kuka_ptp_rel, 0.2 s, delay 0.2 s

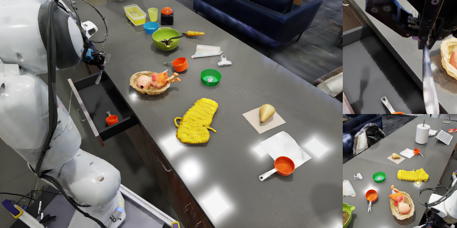R joints 4 3 39 -124 -24 132 33, 457 350 181, 28 -10 -95, 38 -90 21, 8. Camera -54 -322 781, 55 30 -78, 48 -87 0

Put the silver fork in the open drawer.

PTP_REL {A1 4.09, A2 7.49, A3 -4.04, A4 0.77, A5 -6.99, A6 4.40, A7 5.66}
GRIP(0.5)
